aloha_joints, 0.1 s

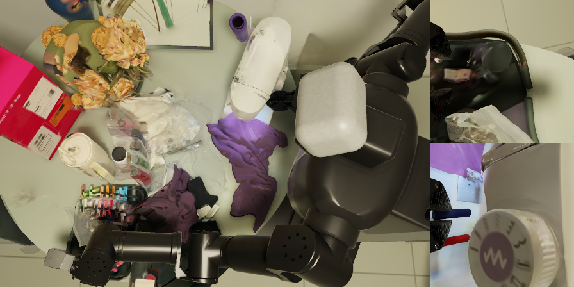R joints 60 -73 17 -138 -40 -13 -46, 234 -240 123, 79 11 -60, 14 -99 0, 9. L joints -44 14 19 -57 -56 74 -57, 525 497 67, 30 4 -95, 15 -99 0, 35. Camera 192 287 1258, 12 -26 -96, -90 -43 0
[-0.766, 0.253, 0.333, -0.999, -0.970, 1.290, -1.002, 0.38, 1.052, -1.268, 0.300, -2.414, -0.697, -0.222, -0.803, 0.10]

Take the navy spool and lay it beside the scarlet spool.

[-0.772, 0.252, 0.334, -0.994, -0.968, 1.286, -0.996, 0.39, 1.049, -1.269, 0.298, -2.415, -0.699, -0.219, -0.802, 0.00]
